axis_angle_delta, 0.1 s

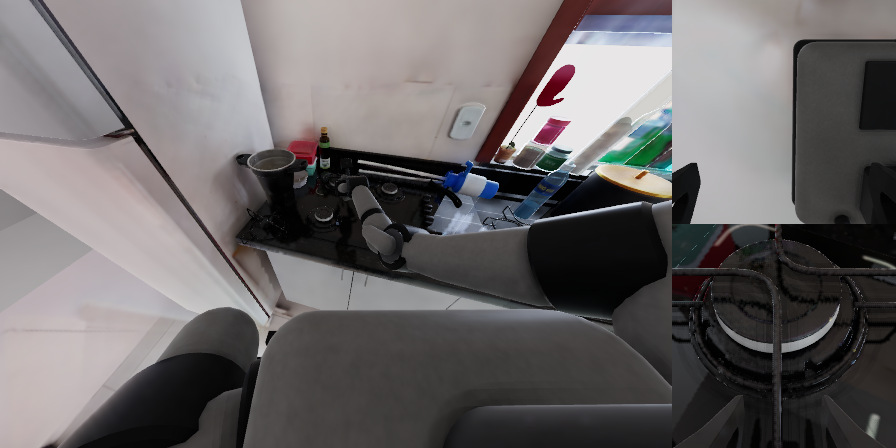R 742 12 50, 80 12 -59, 15 -99 1, 39. L 164 265 -324, 18 1 -98, 0 -100 -1, 89. Base. Camera 60 61 527, 70 -2 -72, -1 -100 2

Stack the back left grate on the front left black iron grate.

right position: 0.0 -0.1 -1.3; rotation: -0.02 1.00 -0.09 0.8; gripper: 0.0
left position: 0.0 0.0 0.0; gripper: 8.9
base: 0.0 0.0 0.0
